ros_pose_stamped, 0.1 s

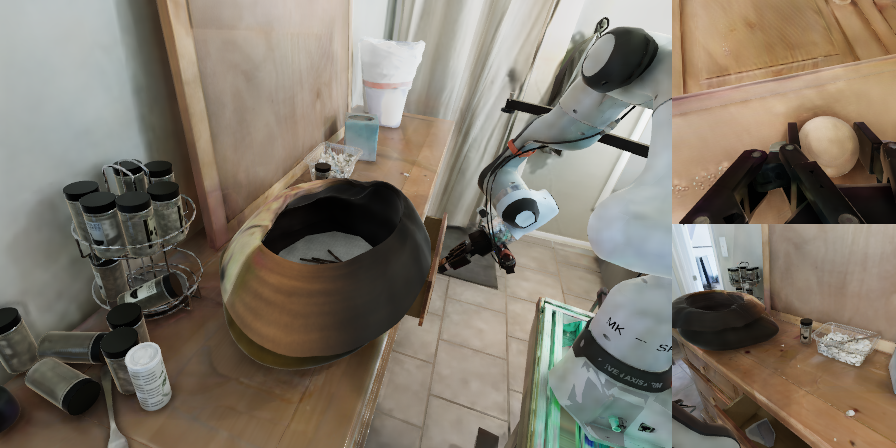R 348 -372 96, 62 27 -74, -15 96 22, 44. Camera 240 594 789, 37 -76 -53, -88 -48 6
pose: {position: {x: 0.3479, y: -0.3716, z: 0.0959}, orientation: {x: -0.035, y: 0.931, z: 0.131, w: 0.339}}
gripper: {position: 0.0445}

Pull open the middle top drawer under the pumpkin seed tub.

pose: {position: {x: 0.2768, y: -0.3836, z: 0.0971}, orientation: {x: -0.035, y: 0.935, z: 0.124, w: 0.331}}
gripper: {position: 0.0045}
